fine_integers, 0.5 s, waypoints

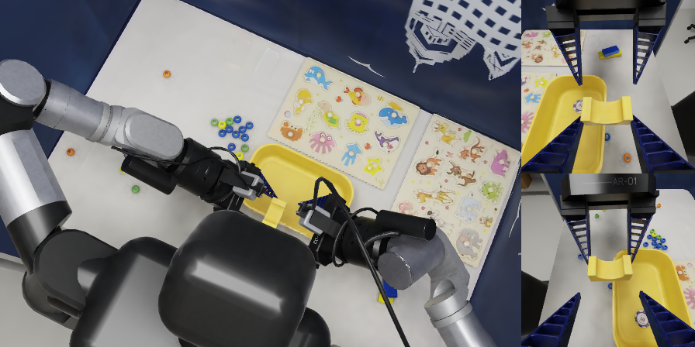R 255 -43 183, 0 78 -63, 100 0 0, 78. L 256 14 175, 0 -82 -57, -100 0 0, 60. Camera 36 -67 1397, 23 10 -97, 40 -92 0
25466,-4318,18337,-16936,-16841,-8040,7769,25602,1354,17548,16392,-16410,8604,6022

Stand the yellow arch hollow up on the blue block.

25497,-1489,17705,-16930,-16843,-8034,7890,25589,1360,17516,16389,-16410,8592,4963
